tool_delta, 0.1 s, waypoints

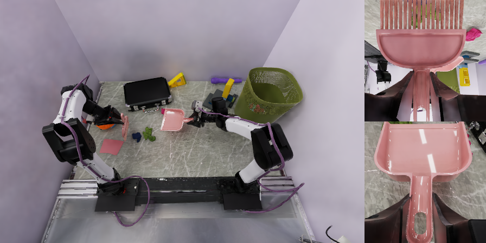R 54 735 450, -92 35 17, 14 -11 98, 26. L -297 683 412, 47 88 2, 0 -2 100, 22. Camera 858, 2 86 52, 100 -2 0

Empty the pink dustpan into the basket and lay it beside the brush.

R495488522504502496474 L500500500500500500478
